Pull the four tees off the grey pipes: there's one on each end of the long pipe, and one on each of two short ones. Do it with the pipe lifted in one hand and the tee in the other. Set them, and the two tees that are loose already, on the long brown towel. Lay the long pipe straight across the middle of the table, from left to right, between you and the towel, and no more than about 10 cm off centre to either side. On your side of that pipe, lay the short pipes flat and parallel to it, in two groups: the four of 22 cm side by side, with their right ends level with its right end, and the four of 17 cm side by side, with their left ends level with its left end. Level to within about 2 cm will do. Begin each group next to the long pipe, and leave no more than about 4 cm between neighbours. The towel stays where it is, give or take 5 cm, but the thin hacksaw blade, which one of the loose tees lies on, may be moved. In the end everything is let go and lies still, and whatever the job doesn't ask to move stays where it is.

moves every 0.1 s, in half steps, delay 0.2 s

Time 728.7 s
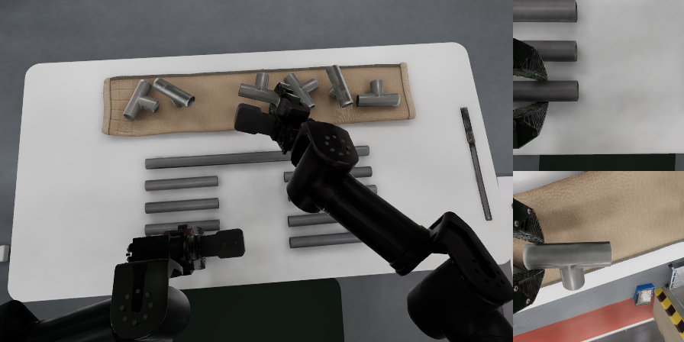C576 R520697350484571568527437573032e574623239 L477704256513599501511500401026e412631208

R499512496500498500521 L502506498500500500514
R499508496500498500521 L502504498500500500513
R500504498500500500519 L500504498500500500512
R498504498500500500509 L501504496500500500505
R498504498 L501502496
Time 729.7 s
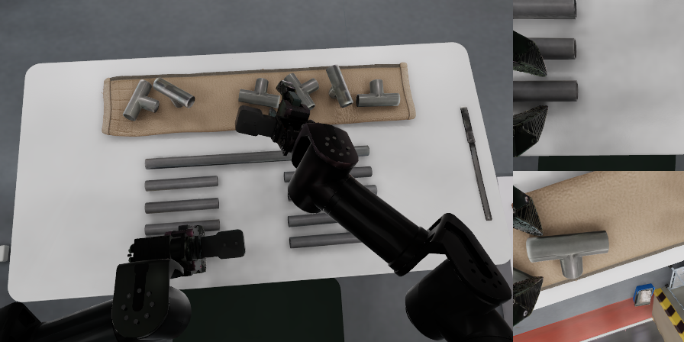C576 R520699350483571568526436572052e573623239 L477706256513599501512500401038e413632207

hold
hold
hold
R501492496 L500492500
R501482494 L498482500
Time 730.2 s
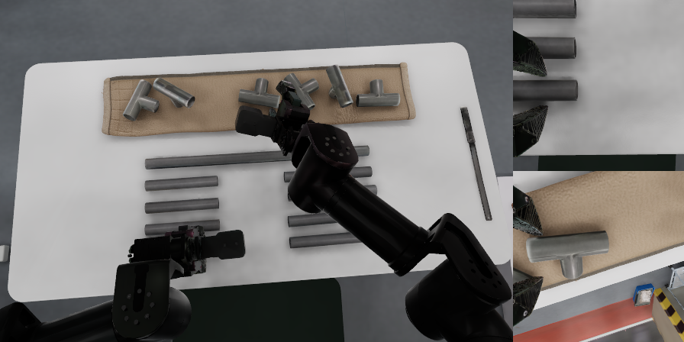C576 R520699350483571568526436572052e574623239 L477706256513599501512500401038e412631207

R499470492 L497466504
R498460489 L495454505
R498446487500500500540 L495442505502500500540
R500438488500500500540 L495436505502500500540
R498432487502498500533 L495432505502500500540e489470524
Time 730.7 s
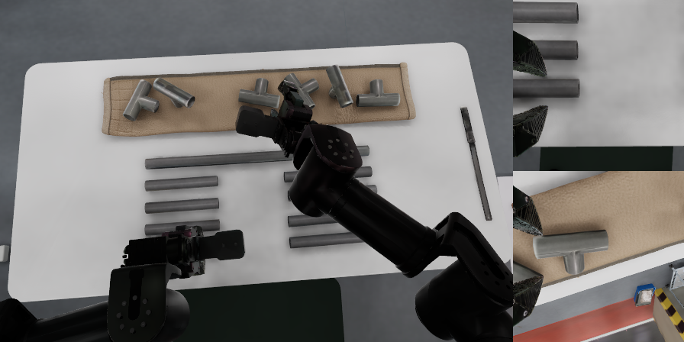C576 R521694347484572568526437573056e578623239 L477699255513599501512499401041e411628210

R501432486502498502516 L495432507502502500530e491466529
R499432486502498502505 L495434503500502500518
R500430488 L495432505500500500510
R498434487 L495436507
R500438490 L495444505
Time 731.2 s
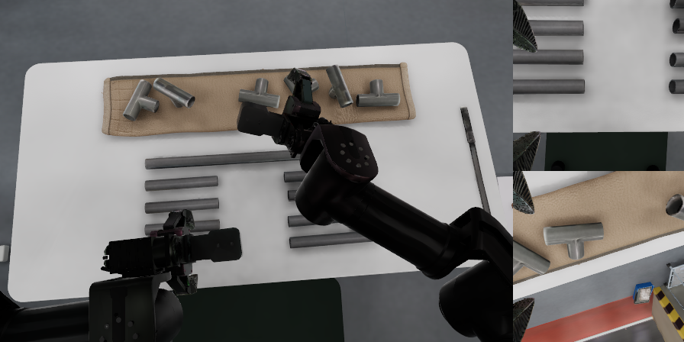C576 R522678342484572567526437573094e585619240 L476681255514599500511499401093e409620216

R499462494 L497468504
R498480502 L497484506
R500494502 L500496502
R500496500
R500496500
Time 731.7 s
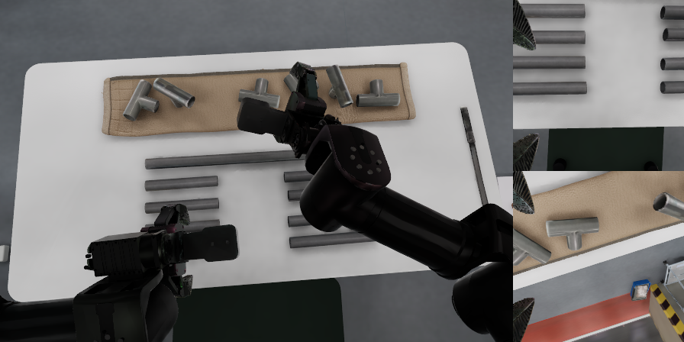C576 R522671341483571568526437573094e588617241 L476674256514599500511499401094e408617218

R500496502
R500496502
hold
hold
hold
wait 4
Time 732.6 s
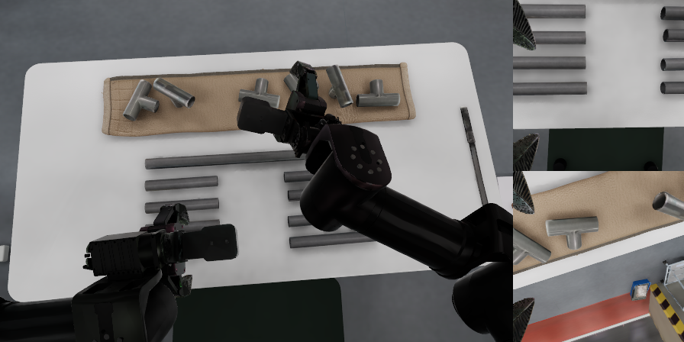C576 R522670341483571568526437573094e588617242 L476674256514599500511499401094e408617218

hold
hold
hold
hold
hold
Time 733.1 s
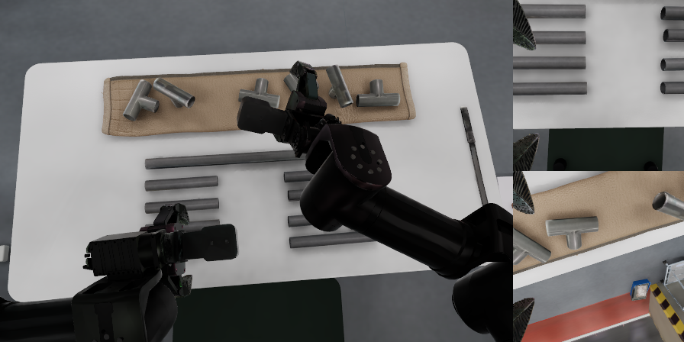C576 R522670341483571568526437573094e588617242 L476674256514599500511499401094e408617218

hold
hold
hold
hold
hold
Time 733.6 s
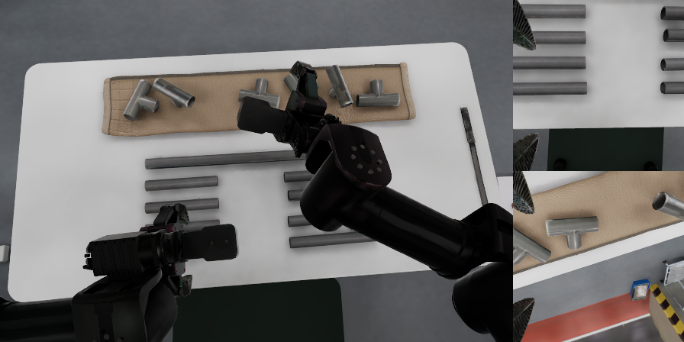C576 R522670341483571568526437573094e588617242 L476674256514599500511499401094e408617218

done
